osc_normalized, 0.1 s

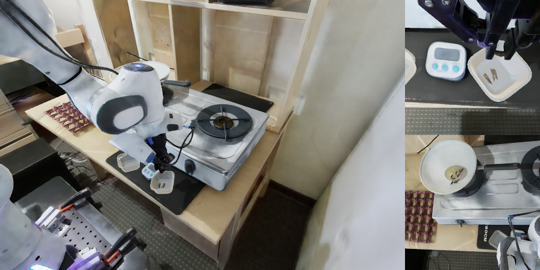R 378 -88 96, -2 -1 -100, 1 -100 1, 18. Camera 101 -466 624, 61 44 -65, 58 -81 -1

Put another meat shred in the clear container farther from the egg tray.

[-0.004, -0.006, -0.011, -0.001, 0.004, -0.001, 0.62]
